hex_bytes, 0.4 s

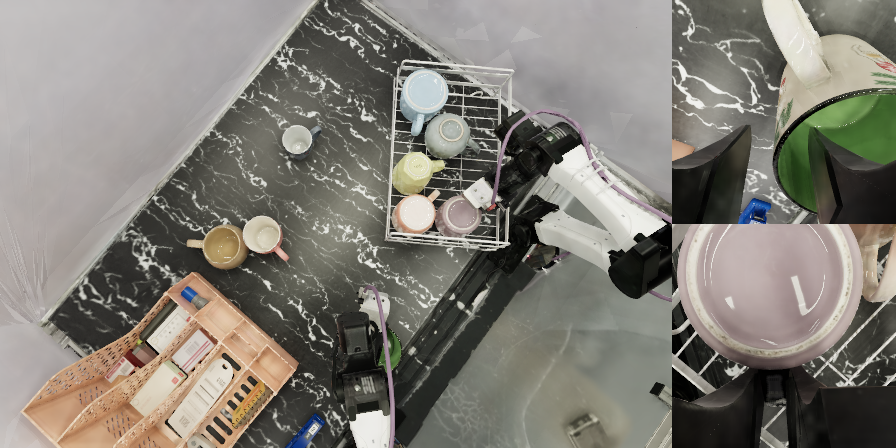R 308 964 178, -54 73 -42, -61 1 79, 14. L 40 970 -124, 5 95 32, 97 3 -24, 39. Camera 1057, 0 99 13, 100 0 0

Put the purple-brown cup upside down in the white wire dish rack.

7FD7F37FB80F80E813FFF8027FD802800800800906
